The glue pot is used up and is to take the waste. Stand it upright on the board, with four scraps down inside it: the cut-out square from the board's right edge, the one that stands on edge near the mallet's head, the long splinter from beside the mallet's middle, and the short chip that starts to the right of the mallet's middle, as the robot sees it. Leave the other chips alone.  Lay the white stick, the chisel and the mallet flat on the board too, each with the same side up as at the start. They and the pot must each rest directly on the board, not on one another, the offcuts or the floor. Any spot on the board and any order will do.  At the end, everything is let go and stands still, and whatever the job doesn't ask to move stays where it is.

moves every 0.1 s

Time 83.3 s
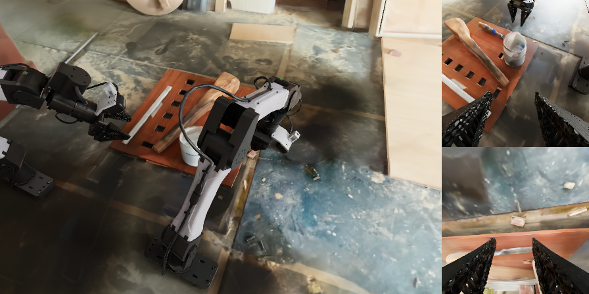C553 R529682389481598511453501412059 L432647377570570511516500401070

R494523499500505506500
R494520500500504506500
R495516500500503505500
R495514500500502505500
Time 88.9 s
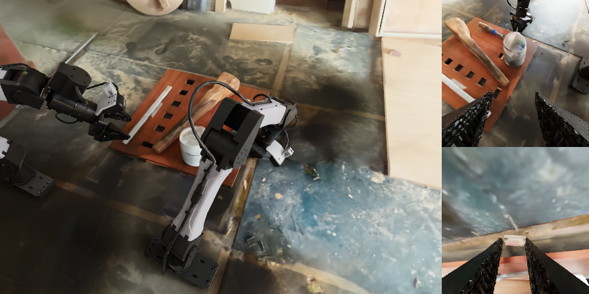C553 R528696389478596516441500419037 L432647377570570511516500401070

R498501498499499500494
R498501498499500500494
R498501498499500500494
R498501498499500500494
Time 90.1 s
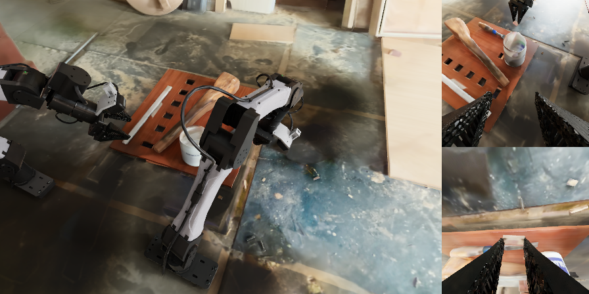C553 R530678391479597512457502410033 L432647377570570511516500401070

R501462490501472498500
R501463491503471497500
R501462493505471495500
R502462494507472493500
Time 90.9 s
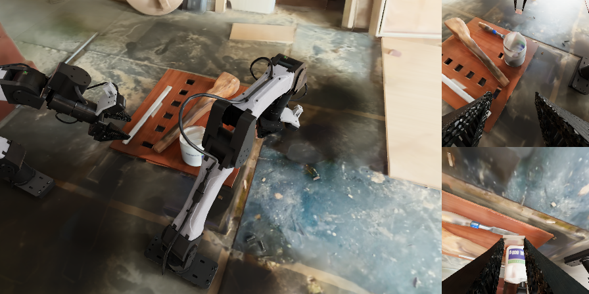C553 R530665388480598506507508401033 L432647377570570511516500401070

R493447502515471486500
R487447500514470486500
R483452499512470487500
R479462497509470489500
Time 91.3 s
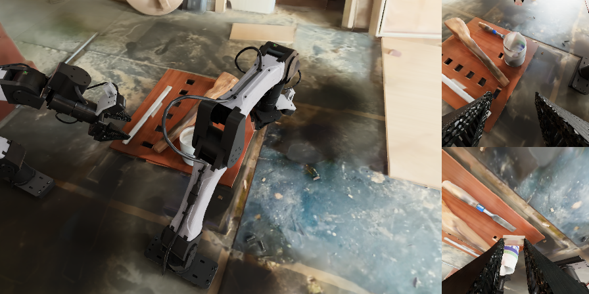C553 R526657388487599510532513406033 L432647377570570511516500401070

R476470497508470490500
R473476496506470492500
R471477497505470492500
R471477499506470493500
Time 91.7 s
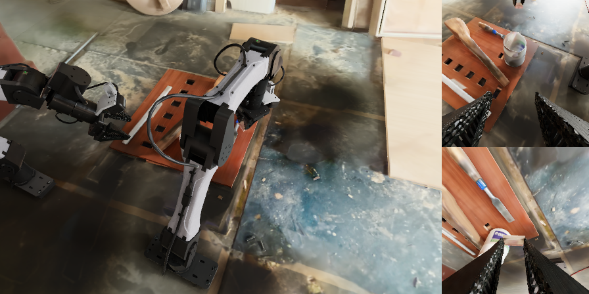C553 R516655387488599505558511419033 L432647377570570511516500401070

R470478498506470493500
R470479496505470494500
R471479496506471494500
R471479497506471494500
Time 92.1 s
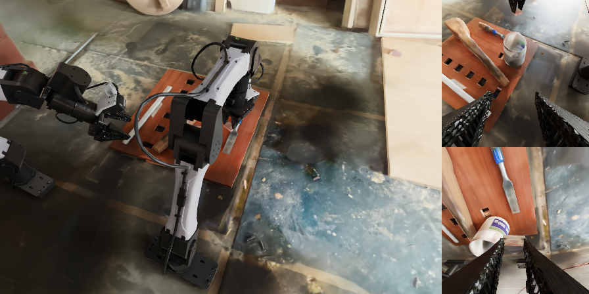C553 R504655386489599498582507443033 L432647377570570511516500401070

R471480496506471495500
R471480497506471495500
R470481496506471496500
R470481495506471496500
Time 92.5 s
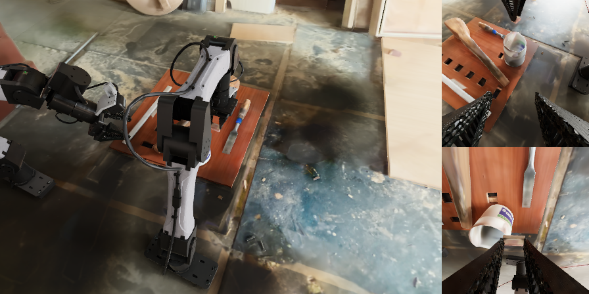C553 R493655386493600493595505469033 L432647377570570511516500401070

R469481495506471496500
R469482496507471496500
R469484496508471497500
R473492497509475497500
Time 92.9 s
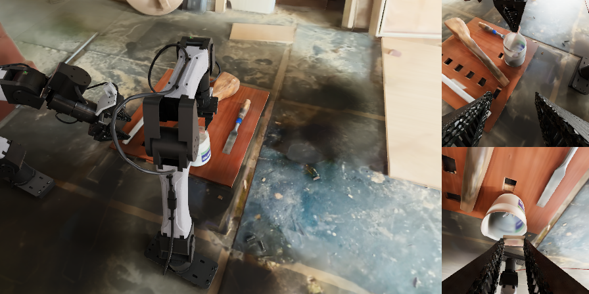C553 R482656383497599489600503497033 L432647377570570511516500401070

R478499500510478498500
R489507506512486498500
R496510511513491499500
R502514514514496499500
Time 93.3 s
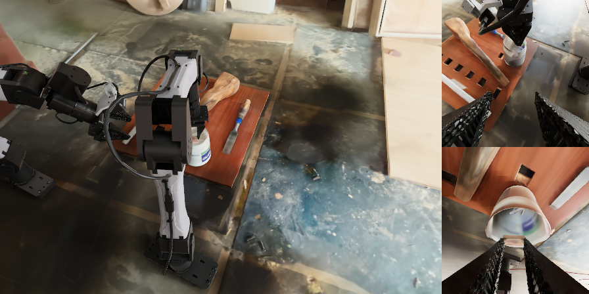C553 R477662379499599485599503511033 L432647377570570511516500401070

R503513517515497500500
R502504518515498500500
R502500519516498500500
R502498518515499500500
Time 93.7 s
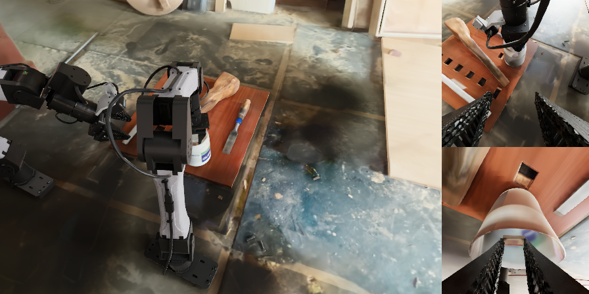C553 R477671380500599486599502513033 L432647377570570511516500401070

R501499515514499500500
R501497515513499500500
R501495514513499500500
R501493513512499501500
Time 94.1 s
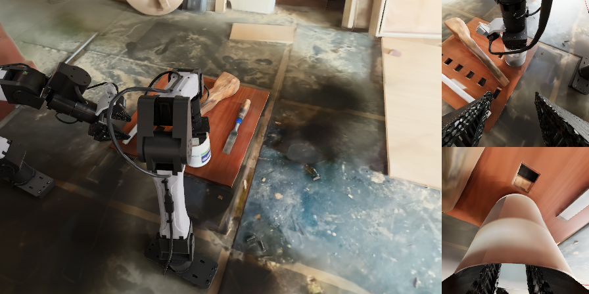C553 R477675380500599489599502513033 L432647377570570511516500401070

R501494512511499501500
R500495511510499501500
R500497511510499501500
R500497510509499501500
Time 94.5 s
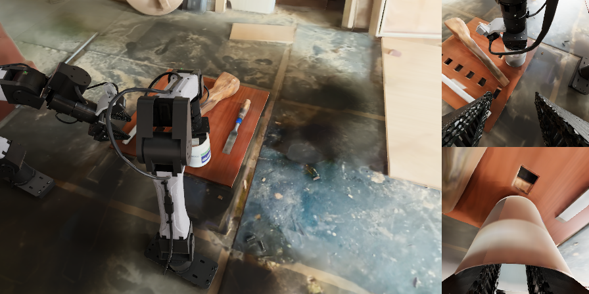C553 R477675381500600491599501513033 L432647377570570511516500401070

R500497510509499501500
R500497510508499501500
R500497510508499501500
R500497509508499501500
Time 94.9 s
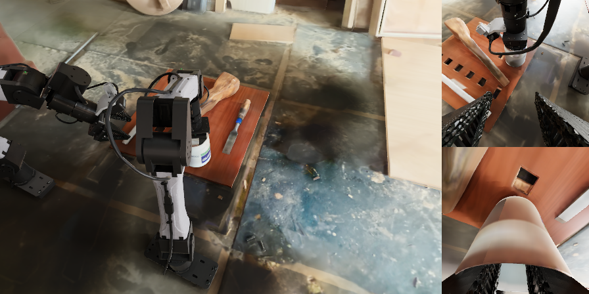C553 R477675381500600492599501513033 L432647377570570511516500401070

R500497509508499501500
R500497509507499501500
R501496508505500501500
R501496507504500501500
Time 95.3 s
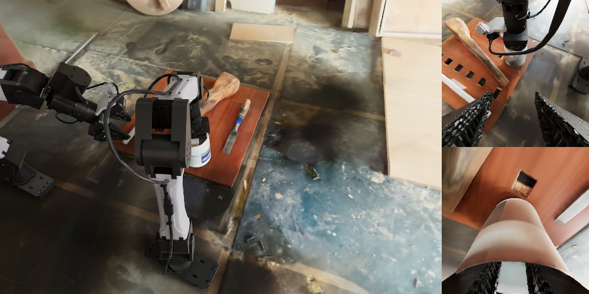C553 R477675381500600495599500514033 L432647377570570511516500401070

R500496505503500501500
R500497505503500501500
R499497504
R499497503
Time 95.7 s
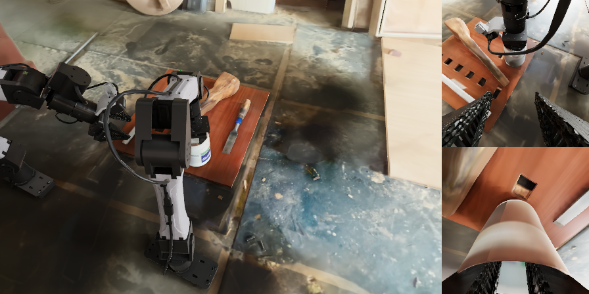C553 R477675383500600497599500515033 L432647377570570511516500401070

R499497501
R499497500
R500497499
R500497498
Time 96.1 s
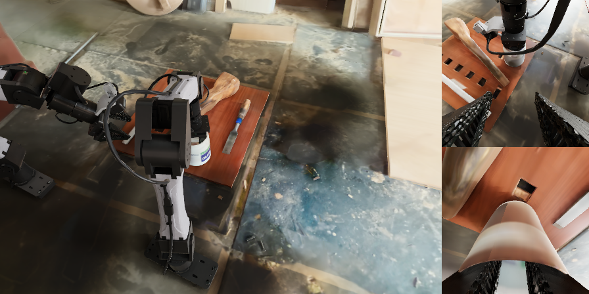C553 R477675384500600498599501515033 L432647377570570511516500401070

R500497499
R500497499
R500497499
R500498499
R501498499
R500498499
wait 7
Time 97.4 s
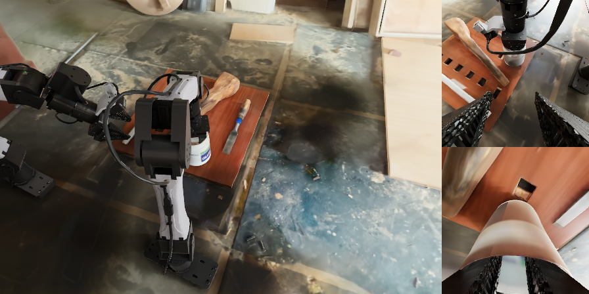C553 R477675383499600498599501515033 L432647377570570511516500401070

R500499500500500500514
R501499500500500499506
hold
R500506498
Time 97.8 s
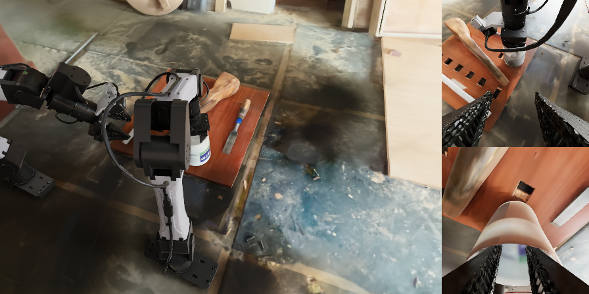C553 R477673384500600500599500515039 L432647377570570511516500401070

R501506498
R501506498
R501506498
R501506498
R501506498
R501506498
R500505499
R500481499
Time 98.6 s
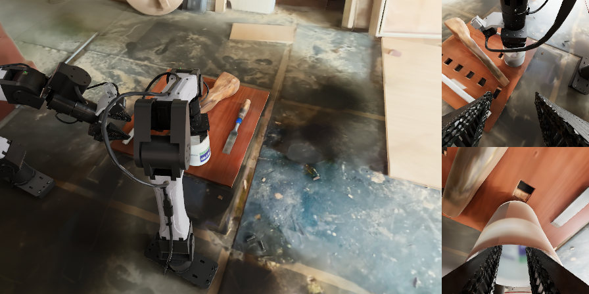C553 R477673383500600499599501515039 L432647377570570511516500401070

R500456499
R502433495
R503423488
R503438475499500500521
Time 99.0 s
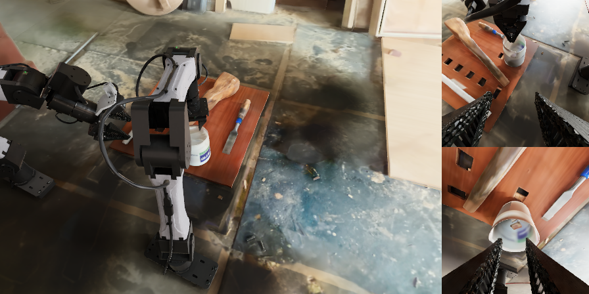C553 R477657385499600500599500515043 L432647377570570511516500401070

R503449467498500500521
R503464472499500500512
R503472483
R502478492504500499500
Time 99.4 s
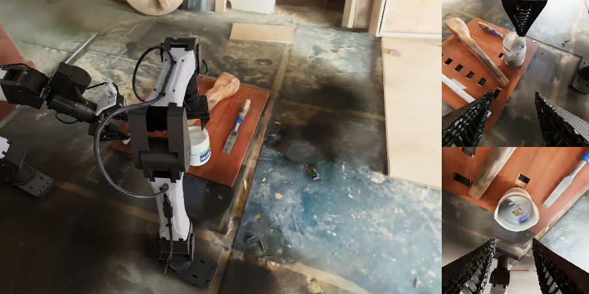C553 R477651378499600494599502514059 L432647377570570511516500401070

R502481496505500499500
R503481498506500499500
R503481499506499499500
R502483499506499499500
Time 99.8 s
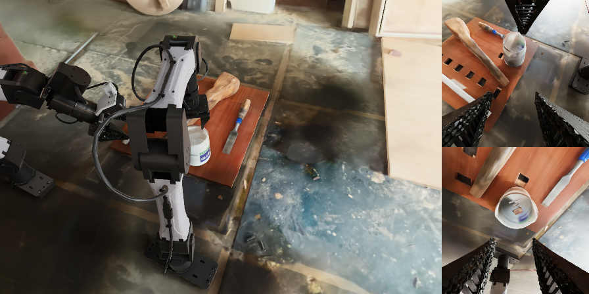C553 R477649378499600496599501514059 L432647377570570511516500401070

R502488499504499500500
R501496499
hold
R500503502
